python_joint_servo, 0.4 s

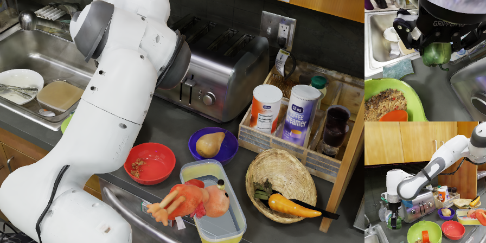R joints 13 47 42 -91 -41 133 -10, 501 540 93, 11 14 -98, 98 -19 9, 76. Camera -175 -479 978, 50 54 -68, 73 -68 0
arm.servo_j([0.221, 0.820, 0.738, -1.592, -0.714, 2.330, -0.176])
arm.gripper.move(0.076)

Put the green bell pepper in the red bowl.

arm.servo_j([0.200, 0.798, 0.755, -1.623, -0.684, 2.312, -0.198])
arm.gripper.move(0.037)
